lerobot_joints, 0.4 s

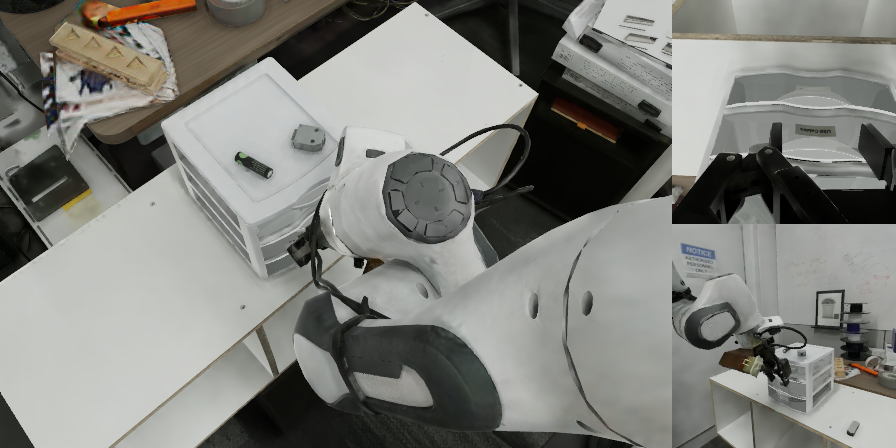R joints 2 13 -8 -141 6 181 -12, 589 -73 105, 45 -6 -89, 1 100 -7, 60. Camera 315 141 786, 35 -30 -89, -65 -76 0
{"j1.pos": 1.8, "j2.pos": 12.8, "j3.pos": -7.7, "j4.pos": -141.1, "j5.pos": 6.0, "j6.pos": 181.4, "j7.pos": -12.5, "grip.pos": 67}

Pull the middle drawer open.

{"j1.pos": 1.1, "j2.pos": 12.5, "j3.pos": -7.3, "j4.pos": -141.1, "j5.pos": 5.9, "j6.pos": 180.2, "j7.pos": -12.7, "grip.pos": 68}
